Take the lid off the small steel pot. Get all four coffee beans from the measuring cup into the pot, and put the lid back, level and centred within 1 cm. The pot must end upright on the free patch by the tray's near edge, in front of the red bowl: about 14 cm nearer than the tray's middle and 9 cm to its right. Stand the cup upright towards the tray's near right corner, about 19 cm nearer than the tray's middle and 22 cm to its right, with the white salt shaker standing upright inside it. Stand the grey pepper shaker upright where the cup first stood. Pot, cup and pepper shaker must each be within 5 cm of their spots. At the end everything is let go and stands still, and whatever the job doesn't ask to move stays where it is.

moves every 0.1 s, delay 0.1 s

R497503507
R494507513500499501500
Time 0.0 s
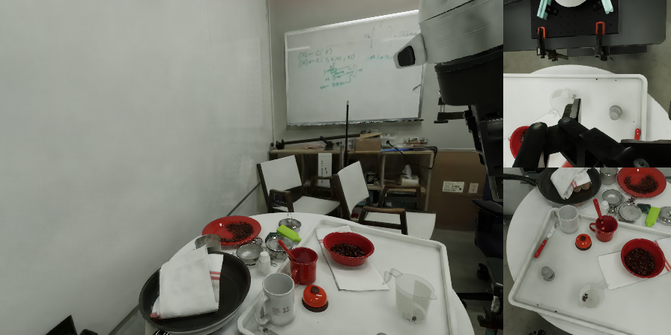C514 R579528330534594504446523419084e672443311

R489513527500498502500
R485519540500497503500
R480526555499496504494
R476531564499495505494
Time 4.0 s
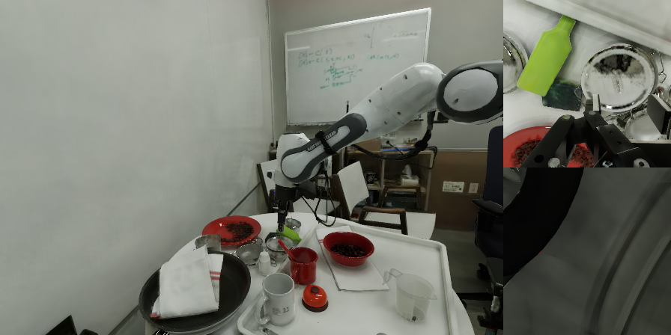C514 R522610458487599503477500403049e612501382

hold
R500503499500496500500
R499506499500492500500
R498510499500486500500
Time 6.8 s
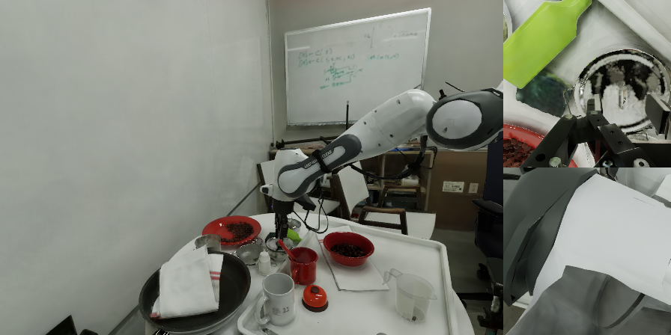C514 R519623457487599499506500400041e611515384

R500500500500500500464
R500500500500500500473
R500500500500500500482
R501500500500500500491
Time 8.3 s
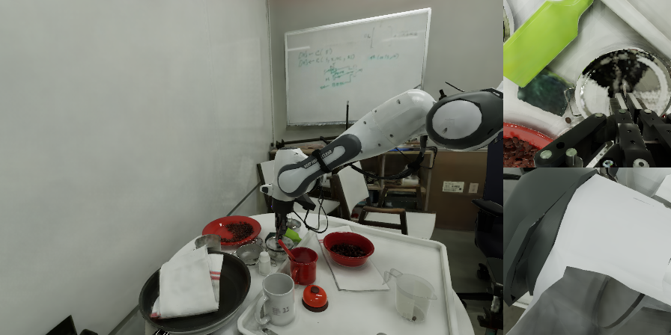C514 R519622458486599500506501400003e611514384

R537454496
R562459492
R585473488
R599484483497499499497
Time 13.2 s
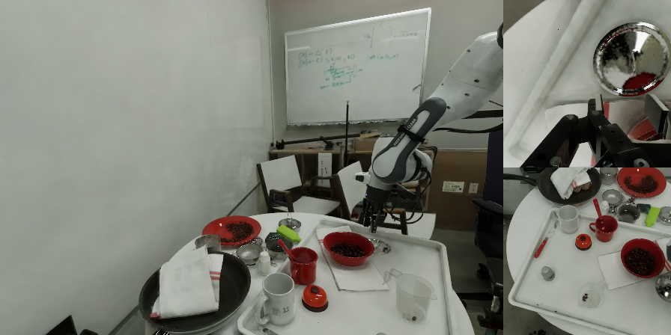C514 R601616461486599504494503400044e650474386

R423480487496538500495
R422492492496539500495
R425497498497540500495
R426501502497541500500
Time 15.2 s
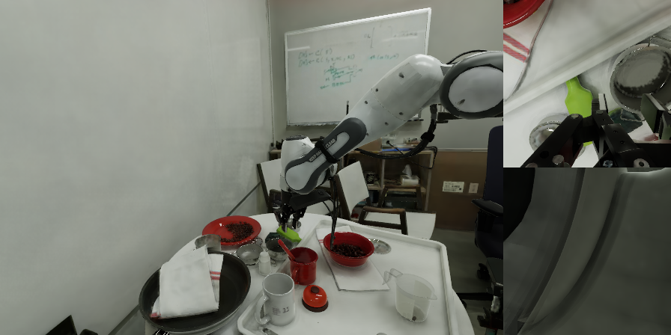C514 R530612459495599514410501456038e607496374

hold
hold
hold
hold
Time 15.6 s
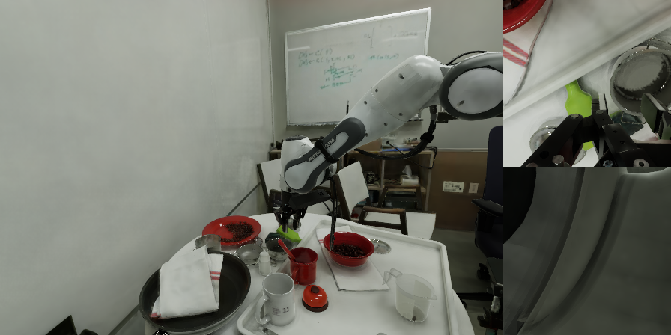C514 R530613459495599512409501458038e607496374

hold
R501504501
R501510502
R501519503
R500526505
R499530506
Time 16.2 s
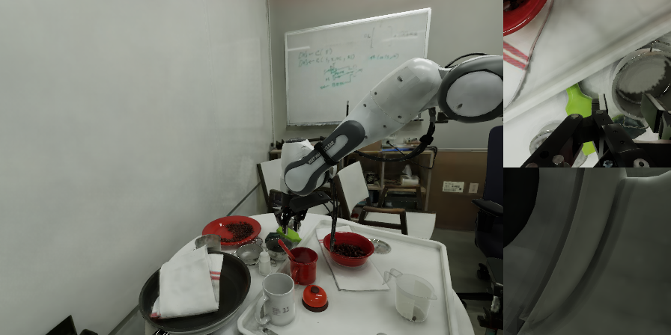C514 R530615459496599512409501458038e607497374

R497532507
R495528507
R493523508501500503500
R493516507501500503500
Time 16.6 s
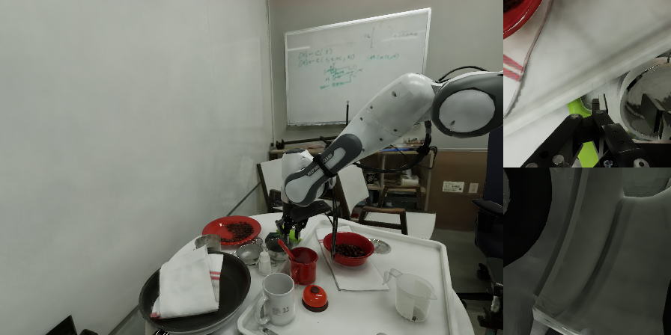C514 R532625459497599511409502458038e606504376

R493510506501500503500
R493505505502499503500
R495503503501499503500
R495501503
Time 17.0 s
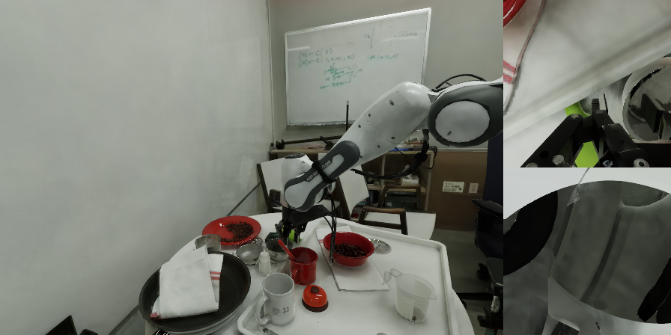C514 R531628460497599511409502458038e605508377

R495501502
R495500502
R496501502
R497501501
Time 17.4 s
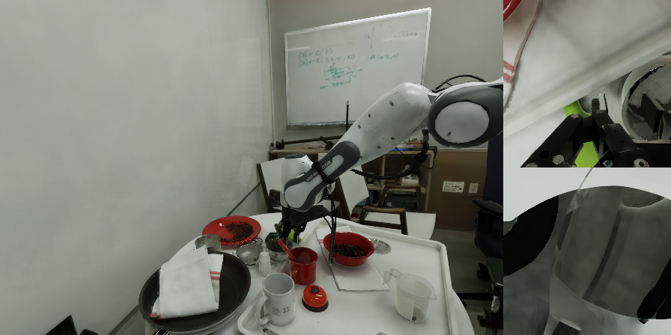C514 R530628461496599512409501458038e605508377

R498501501
hold
hold
hold
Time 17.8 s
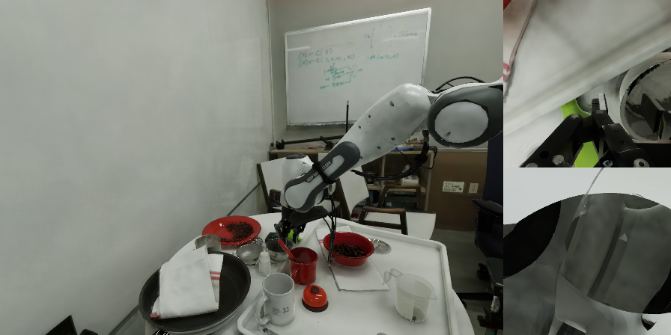C514 R530628461494599512409500458038e606508378

hold
hold
R501499500500500499462
R501499500500500499462
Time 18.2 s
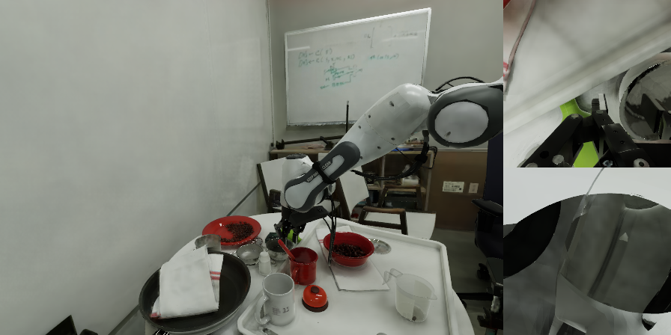C514 R530628461494599512409500458036e606508378

R501499500500500499466
R501499500500500499475
R501500500500500499484
R501500500500500499492
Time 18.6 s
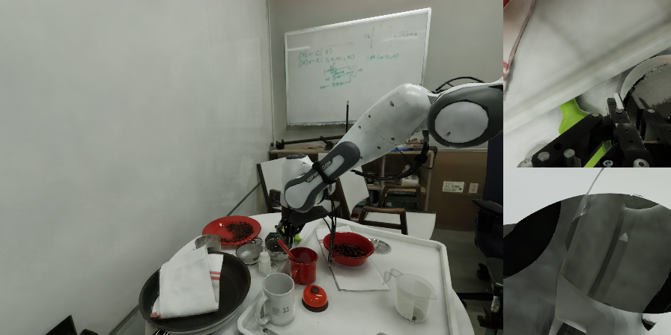C514 R529628461494599512409500457008e606508378

R501500500500500499492
R501500500500500499492
hold
hold
hold
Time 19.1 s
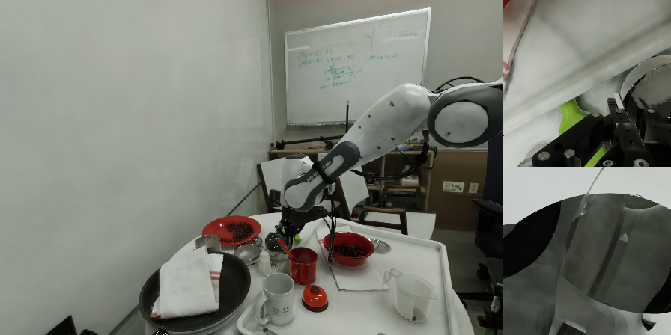C514 R530628461494599512409500457008e606508378

hold
R502492499
R503485498
R506470496
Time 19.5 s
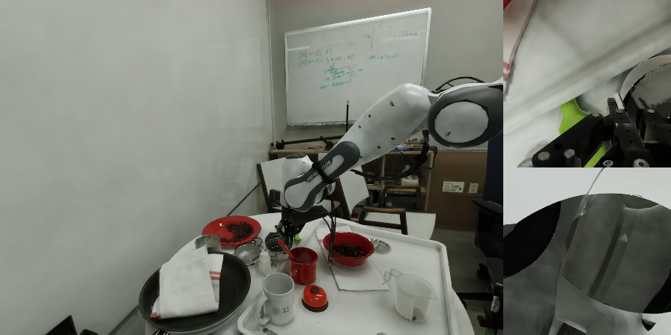C514 R530628461494599512409500457008e606508378

R509456493
R520442485
R531432477
R554443466
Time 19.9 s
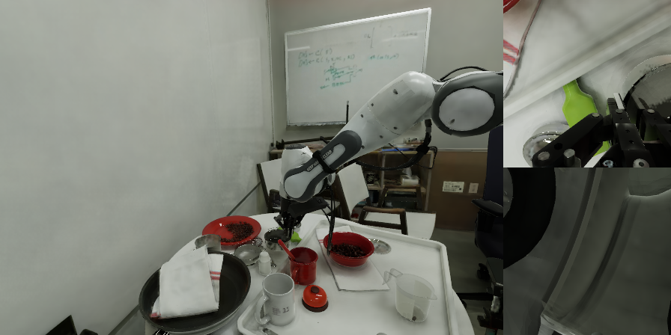C514 R529618462493599513409499458008e607501376

R573456456
R588474450
R594486446
R596492444
